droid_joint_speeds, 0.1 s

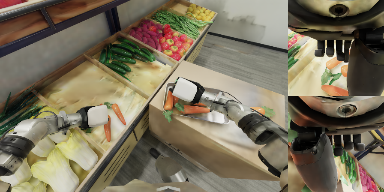R joints -41 -49 48 36 -91 -10 -44, 425 -145 387, 65 5 -75, 15 97 19, 46, tips -28 80 185, -26 140 195, -32 92 126, -46 99 117, -68 102 119. L joints -17 66 -26 16 103 -37 33, 291 280 329, 5 25 -97, -24 94 23, 71, tips -66 -63 183, -69 -151 190, -57 -90 120, -69 -97 107, -91 -102 104. Camera 77 22 830, 58 3 -81, 0 -100 -4

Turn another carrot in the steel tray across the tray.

[0.05, -0.36, -0.16, -0.72, 0.29, -0.20, 0.59, 0.44, 0.000, 0.000, 0.000, 0.000, 0.000, 0.000, 0.000, 0.000, 0.000, 0.000, 0.000, 0.000, 0.000, 0.000, 0.000, 0.00, 0.00, 0.00, 0.00, 0.00, 0.00, 0.00, 0.31, 0.000, 0.000, 0.000, 0.000, 0.000, 0.000, 0.000, 0.000, 0.000, 0.000, 0.000, 0.000, 0.000, 0.000, 0.000]
